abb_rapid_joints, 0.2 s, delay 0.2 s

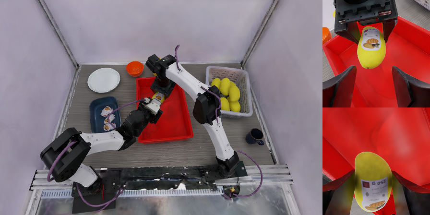R joints 33 133 133 -79 12 67, 402 -45 134, 26 -8 -96, -56 -82 -8, 53. L joints -51 88 35 45 -17 14, 315 2 165, 81 -56 -15, -58 -77 -27, 58. Camera -162 21 923, 52 -6 -85, -11 -99 0
T_ROB_R: MoveAbsJ [33.0,133.5,132.8,-79.0,12.4,67.5], vmax, fine, tool0;
T_ROB_R: g_MoveTo 53.1;
T_ROB_L: MoveAbsJ [-51.5,88.4,35.0,44.8,-16.7,13.7], vmax, fine, tool0;
T_ROB_L: g_MoveTo 57.6;

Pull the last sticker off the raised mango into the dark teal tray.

T_ROB_R: MoveAbsJ [33.6,132.5,133.9,-80.4,13.9,68.0], vmax, fine, tool0;
T_ROB_R: g_MoveTo 13.4;
T_ROB_L: MoveAbsJ [-51.5,89.4,36.8,47.5,-17.8,14.1], vmax, fine, tool0;
T_ROB_L: g_MoveTo 58.1;
